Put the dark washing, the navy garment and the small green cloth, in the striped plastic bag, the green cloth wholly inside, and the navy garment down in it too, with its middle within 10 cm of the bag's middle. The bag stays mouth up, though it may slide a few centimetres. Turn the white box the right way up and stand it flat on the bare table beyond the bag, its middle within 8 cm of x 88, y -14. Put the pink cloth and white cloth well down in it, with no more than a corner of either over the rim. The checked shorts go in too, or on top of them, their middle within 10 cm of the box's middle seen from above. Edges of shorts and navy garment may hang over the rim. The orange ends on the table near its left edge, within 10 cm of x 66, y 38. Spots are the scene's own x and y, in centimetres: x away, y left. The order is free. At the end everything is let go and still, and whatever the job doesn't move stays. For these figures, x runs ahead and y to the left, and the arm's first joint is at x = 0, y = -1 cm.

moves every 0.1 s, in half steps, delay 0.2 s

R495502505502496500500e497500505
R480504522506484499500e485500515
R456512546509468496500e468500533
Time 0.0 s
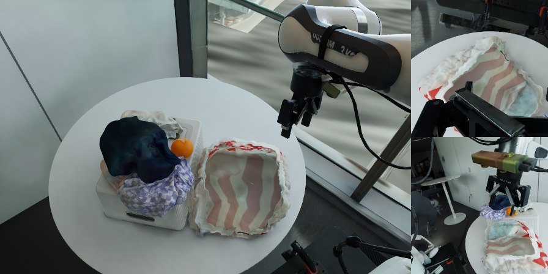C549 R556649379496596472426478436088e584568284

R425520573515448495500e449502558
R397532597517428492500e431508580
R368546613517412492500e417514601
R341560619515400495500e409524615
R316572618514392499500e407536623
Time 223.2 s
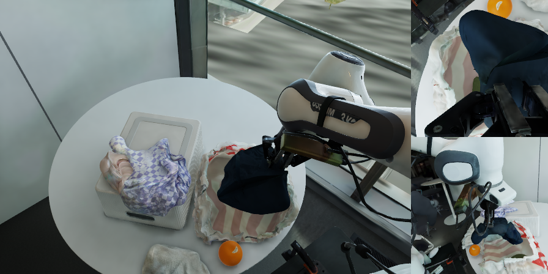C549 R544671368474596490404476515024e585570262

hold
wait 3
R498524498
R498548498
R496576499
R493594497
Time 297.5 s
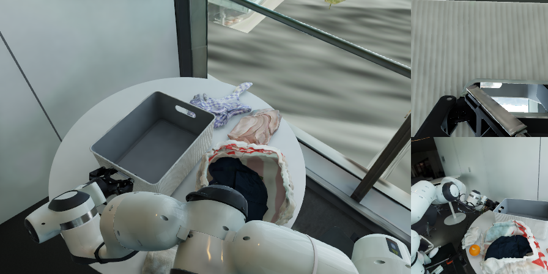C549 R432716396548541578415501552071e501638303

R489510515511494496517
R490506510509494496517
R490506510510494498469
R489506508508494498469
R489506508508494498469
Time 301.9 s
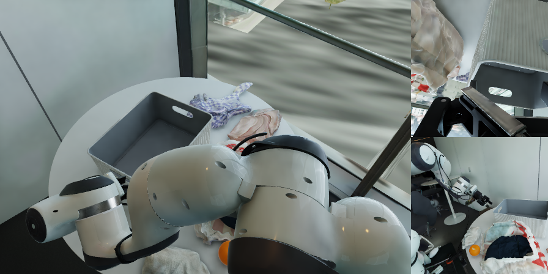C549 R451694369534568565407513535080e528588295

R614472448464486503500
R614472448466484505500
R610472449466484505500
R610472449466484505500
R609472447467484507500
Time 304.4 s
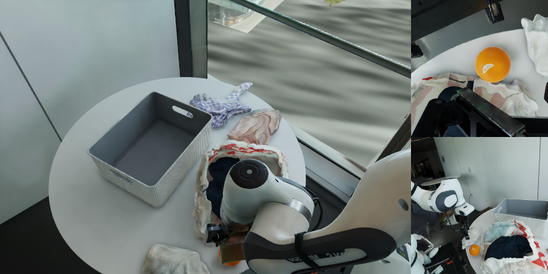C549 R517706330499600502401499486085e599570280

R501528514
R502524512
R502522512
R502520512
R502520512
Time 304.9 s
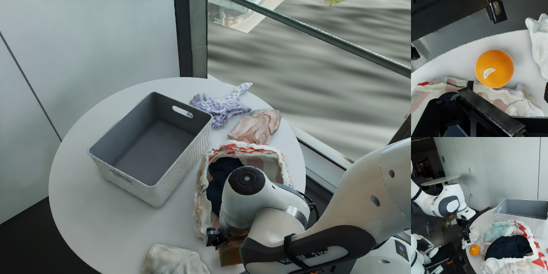C549 R517712330499600502401499486085e592569283

R502518512
R502512512
R502506512
R502502512
R500498512
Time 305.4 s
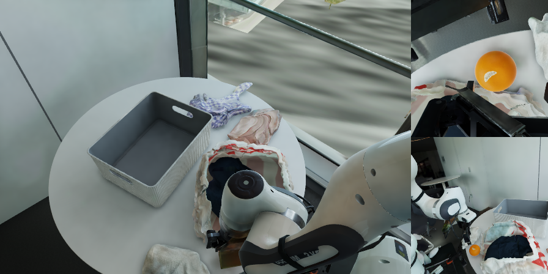C549 R517715330500600502401500486085e588568285

R500496510
R498496509
R499498506
hold
hold
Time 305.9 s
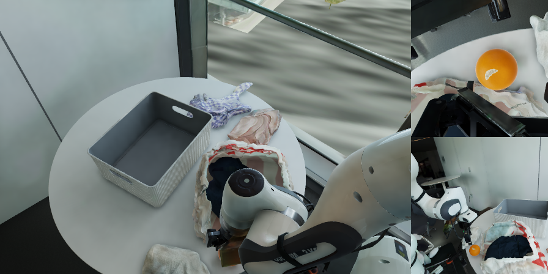C549 R517715331499600501401499485085e587568285

hold
hold
hold
hold
hold
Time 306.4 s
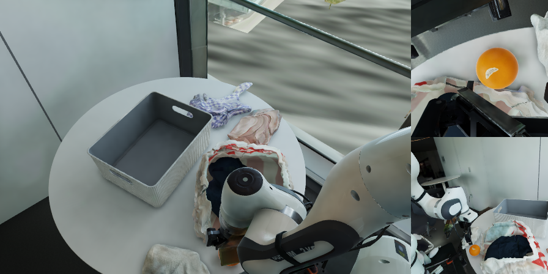C549 R517715332500600501401500485085e586568286

R500522500
R500544502
R501570504
R501584506
R503574505
R505570505
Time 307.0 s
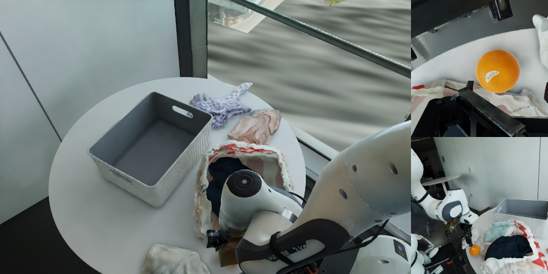C549 R517721332500600500401500485085e579568289

R501558506
R498550509
R498542509
R498536509
R495530507
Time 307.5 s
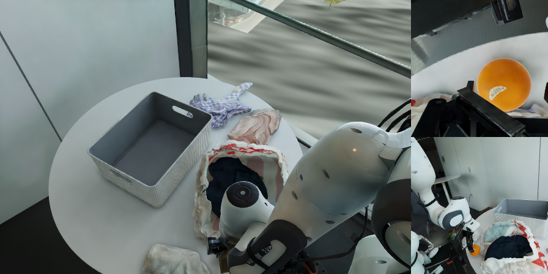C549 R518731331501600499401500486085e564570294

R495526507
R497526507
R500524510
R502520512
R502514512504498501460
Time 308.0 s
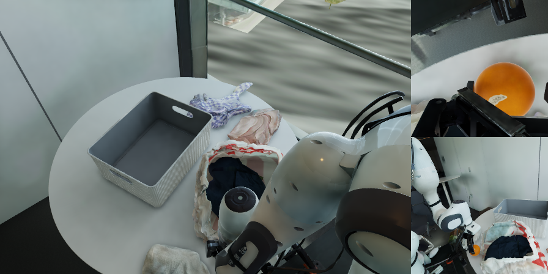C549 R517736331501600499401501485085e556572295

R502508512504498501460
R502504510503500504460
R500502508503500504460
R500502508503500504460
R500502508504500501460
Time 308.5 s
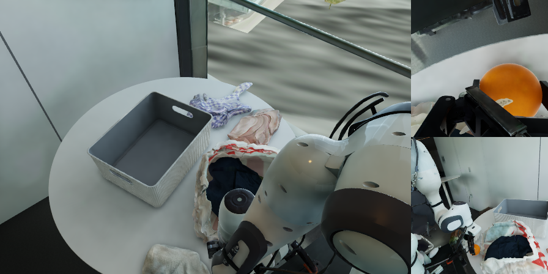C549 R517737331501600499401501485073e553573296

R500502508
R500502508
R500502508
R500502508
R500502508
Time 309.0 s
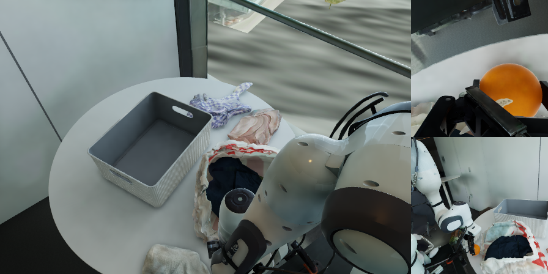C549 R517737331501600499401501485073e554573296

R500502508
R500502508
R500502508
R500502508
R500502508
R500502508
R500502508
R500472508
R500444508
R484404510
R464370505501504506490e685462464
R436382507500504508490
R419406515500504510490
R415440522499504506490
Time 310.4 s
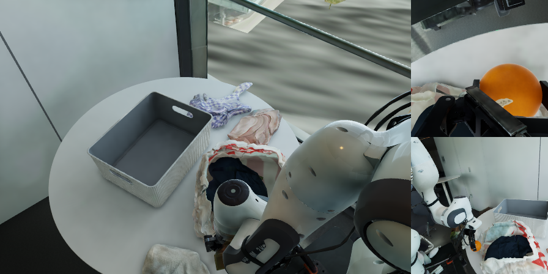C549 R515728334504600501402504483073e563570294

R436472515
R432490518
R427502523
R415506532
R430508529
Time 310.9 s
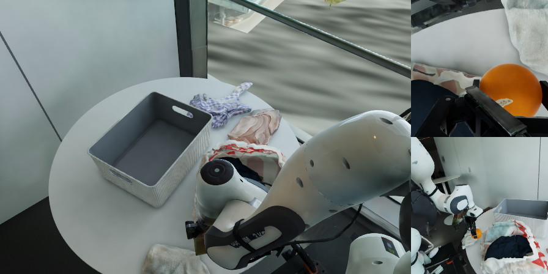C549 R501717338499600500401499485073e569569292

R427510531
R423510532
R414508536
R430508529
R427510531
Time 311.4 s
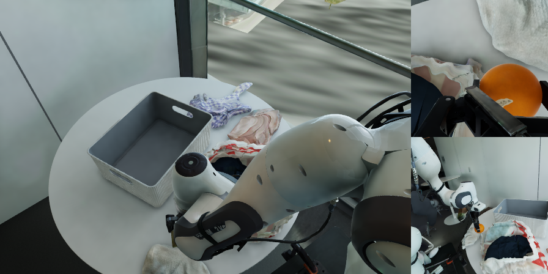C549 R487717342499600500401499485073e557571293

R423512532
R414510536
R431510531
R427512533
R424514536
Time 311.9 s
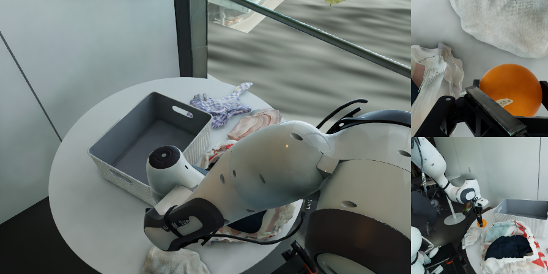C549 R473716347499600500401499485073e546575293

R414512540
R432512535
R428516537
R425518540
R413516543
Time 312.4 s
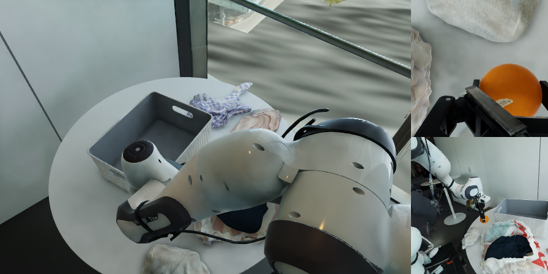C549 R459717351500600501401500484073e536581294

R430516537
R426518538
R423520541
R413520543
R430518539
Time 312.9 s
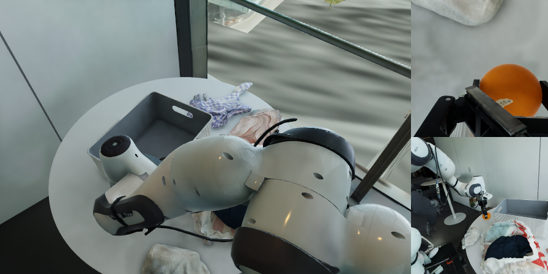C549 R445718356500600501401500483073e526589296

R427520540
R421522541
R409520545
R427520540
R425524542
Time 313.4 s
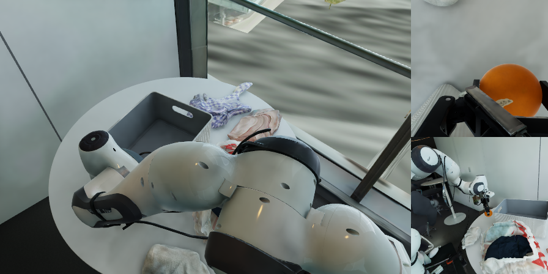C549 R433719361500600501402500482073e519597299

R421528543500506500490
R410528547500506500490
R427526542500508500490
R438542537500508500490
R452554534500508500490
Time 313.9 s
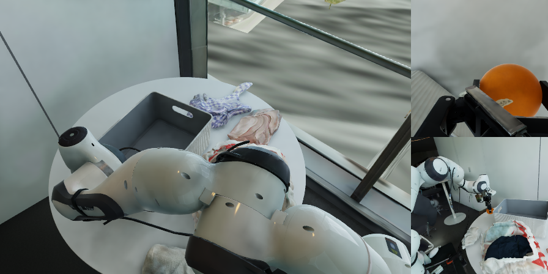C549 R419721365500600501402501481073e512609303

R459560531500508500490
R465558530500508502490
R475544526500508502490
R484536524498508502490
R492528520498508502490
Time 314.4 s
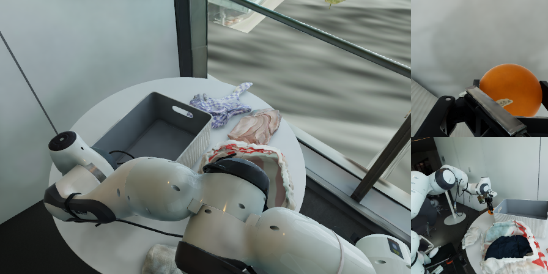C549 R411729368501600501402501481073e507621307

R495526517498508502490
R499524516498508500490
R499526515498508500490
R501526514498508502490
R501526514498508502490
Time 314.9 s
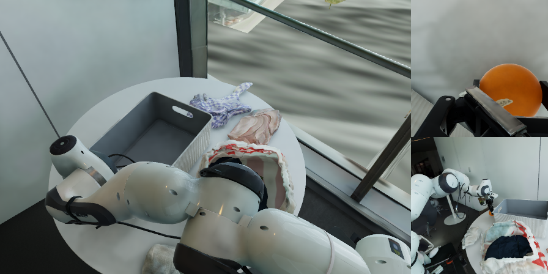C549 R410733369501600501402501481073e506626308

R501520514498508502516
R499514516500508502516
R497510517501508504516
R499508516501508504510
R499508516500508502500
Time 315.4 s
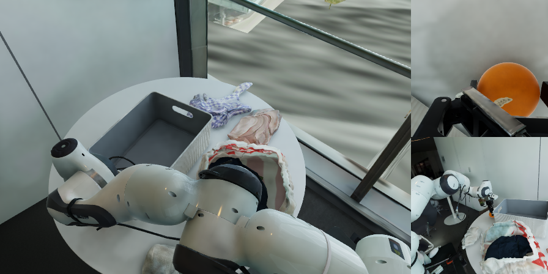C549 R410736369502600501402502481083e505628309

R499508516500508502500
R499506515500508502500
R500506512
R500504508
hold
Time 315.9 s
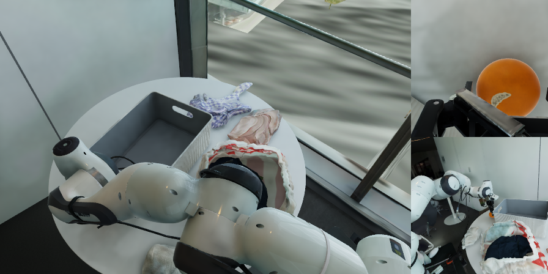C549 R410737370501600500401501484088e505629310

hold
hold
hold
hold
hold
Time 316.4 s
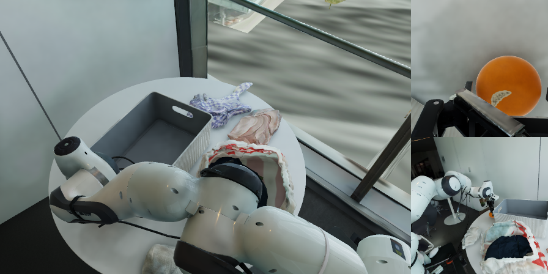C549 R409737371500600500401500485088e506629310

hold
R502470500
R502440498
R525408485498490502500
R555384470496482501500
R586400454494474501500
R610424438494468501500
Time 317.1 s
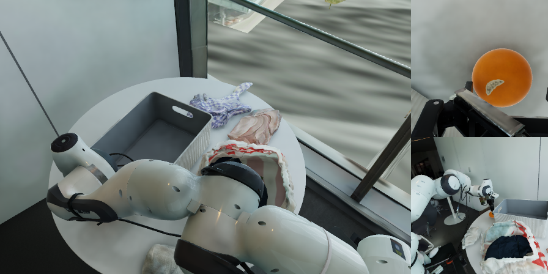C549 R408731372499600502401499483088e507626310

R622452430492466502500
R607474435494472501500
R609484435494470501500
R611484434495468503500
R617484433495466503500
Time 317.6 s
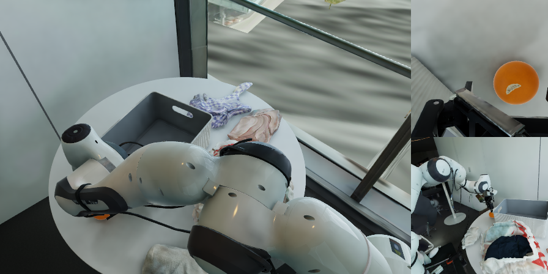C549 R420721366497600500405497468088e514606306

R598482443495472503500
R601480444495472505500
R605478444495470505500
R613480442495466507500
R596480450495472505500
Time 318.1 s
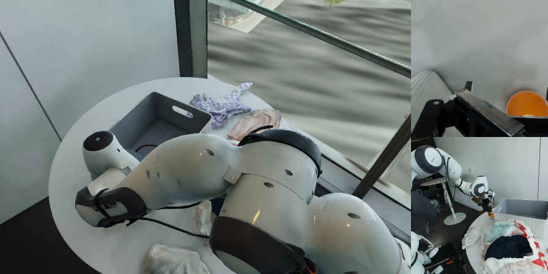C549 R433720358495600498412495453088e522595303

R600480449495472507500
R601480446495470507500
R609480443496468509500
R592482452495474507500
R594480450496474509500
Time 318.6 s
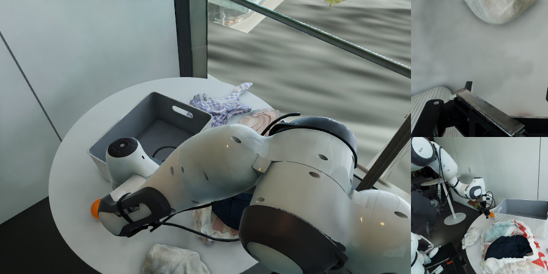C549 R447720351494600496422493438088e532586301

R597478447494472509500
R605480444494470511500
R588480453496476509500
R592480452496476511500
R590480451496474511500
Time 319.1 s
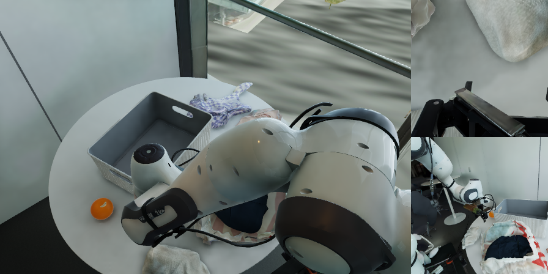C549 R461719344492599494434490425088e541579299

R588482451496474511500
R583482456498478509500
R566482466498484509500
R557482470498486509500
R550484473497488507500
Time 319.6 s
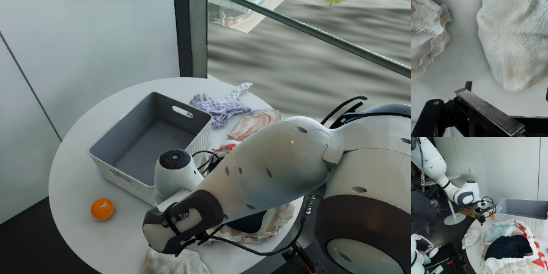C549 R474718337490599491447487416088e551574296

R546486476497490507500
R541488479497492507500
R537488482497492507500
R535490483499492506500
R536490484499492506500
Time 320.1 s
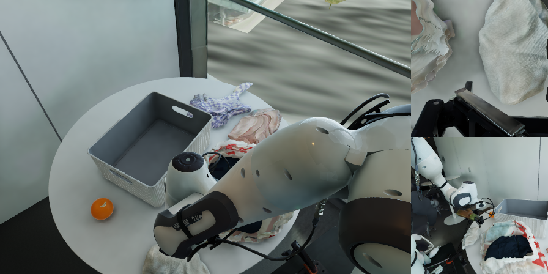C549 R479717334489599490452485413088e555572294

R535490483499494506500
R530488486497496507500
R524488489497498507500
R521488492
R517490492
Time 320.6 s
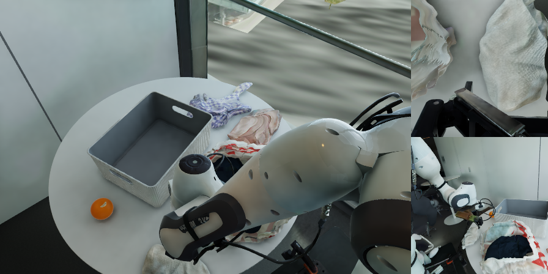C549 R482717333488599489456485411088e557571293

R517492492
R515492493
R515492495
R511492496
R505494497
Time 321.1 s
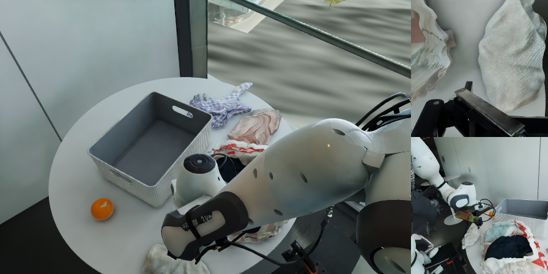C549 R483716332487598488456483412088e559571292

hold
hold
R496504503
R496504503
R498504502
